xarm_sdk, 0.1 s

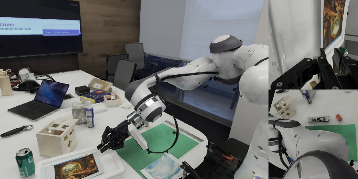R 521 268 157, 26 79 -55, 18 52 84, 21. Camera -35 570 662, 71 -62 -34, -65 -76 2
arm.set_servo_cartesian([520.6, 268.5, 156.9, 123.3, -0.2, 161.6])
arm.set_gripper_position(208)

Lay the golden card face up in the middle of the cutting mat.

arm.set_servo_cartesian([522.4, 272.1, 147.0, 123.3, -0.1, 161.6])
arm.set_gripper_position(210)
